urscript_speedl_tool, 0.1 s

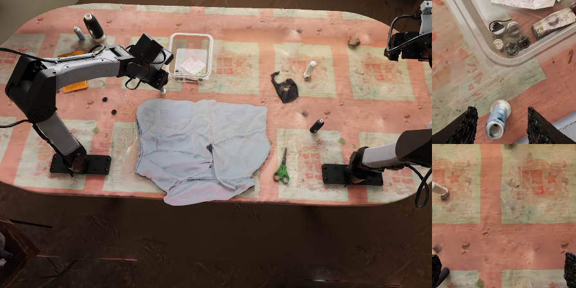R 528 656 521, 3 88 47, 100 -1 -5, 94. L -194 886 585, 25 90 36, 83 0 -56, 41. Camera 962, 0 94 35, 100 0 0

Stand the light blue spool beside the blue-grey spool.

speedl(in_tool([0.000, 0.000, 0.000, 0.00, 0.00, 0.00]), a=5) # right
rq_move(0) # right
speedl(in_tool([-0.008, -0.002, 0.030, 0.03, -0.01, 0.02]), a=5) # left
rq_move(142) # left
